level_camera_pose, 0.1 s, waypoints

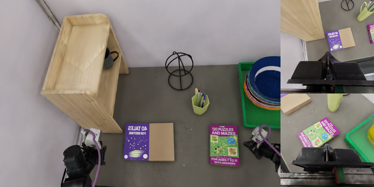R 302 1067 270, -63 48 62, 70 -1 72, 0. L -305 876 233, 20 58 79, 97 0 -25, 0. Camera 1154, -15 87 47, 99 17 0
R576767317437548562570499572000 L424719308520558579597500475000

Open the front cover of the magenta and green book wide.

R578772312432547557565502576000 L424719308519558579597500476000
